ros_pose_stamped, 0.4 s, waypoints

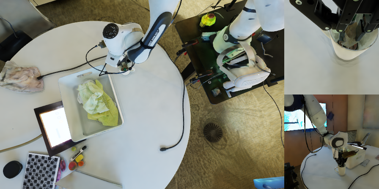R 626 -93 100, -3 1 -100, 100 0 -3, 25. Camera 631 281 949, -6 -18 -98, -95 32 0
pose: {position: {x: 0.6264, y: -0.0926, z: 0.0998}, orientation: {x: -0.708, y: -0.706, z: 0.009, w: 0.015}}
gripper: {position: 0.0255}

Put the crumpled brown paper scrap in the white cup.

pose: {position: {x: 0.6314, y: -0.0951, z: 0.0966}, orientation: {x: -0.706, y: -0.708, z: 0.001, w: 0.001}}
gripper: {position: 0.0413}
